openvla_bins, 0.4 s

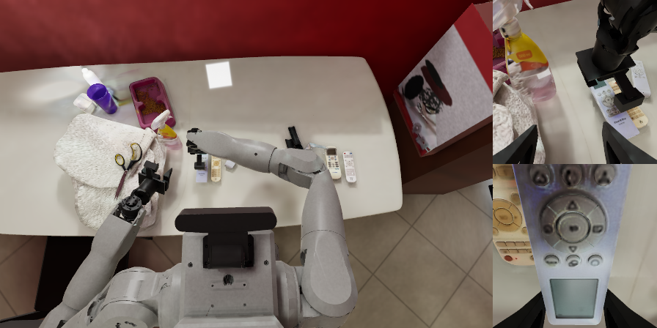R -197 -68 1328, 0 14 99, -100 0 0, 48. L -315 18 1120, 29 -61 73, 94 34 -9, 55. Camera 1302, 1 -31 -95

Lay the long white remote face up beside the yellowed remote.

125 137 152 128 128 129 8 128 128 128 128 128 128 158
